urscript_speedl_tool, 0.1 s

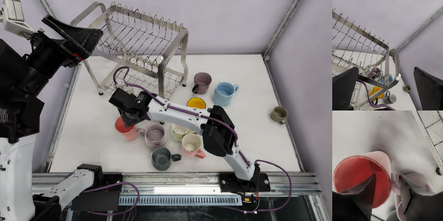R -163 730 371, -34 84 42, 86 10 50, 40. L -204 311 392, 39 -10 91, 72 -59 -37, 91. Camera 848, -2 87 50, 100 2 0

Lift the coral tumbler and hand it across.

speedl(in_tool([0.002, -0.002, 0.003, 0.00, 0.00, 0.00]), a=5) # right
rq_move(142) # right
speedl(in_tool([0.000, 0.000, 0.000, 0.00, 0.00, 0.00]), a=5) # left
rq_move(0) # left
